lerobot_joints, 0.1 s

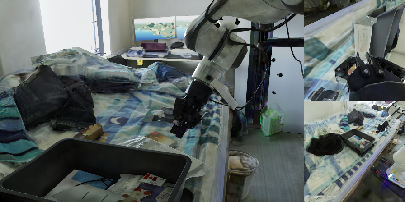R joints -30 10 -20 -120 45 103 -48, 434 -266 113, 27 62 -74, 32 67 67, 30. Camera 206 490 521, 35 -86 -36, -92 -38 0
{"j1.pos": -29.8, "j2.pos": 10.1, "j3.pos": -20.0, "j4.pos": -120.0, "j5.pos": 44.8, "j6.pos": 103.2, "j7.pos": -48.0, "grip.pos": 34}

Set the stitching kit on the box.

{"j1.pos": -31.5, "j2.pos": 13.1, "j3.pos": -20.4, "j4.pos": -116.4, "j5.pos": 45.1, "j6.pos": 99.0, "j7.pos": -51.5, "grip.pos": 34}
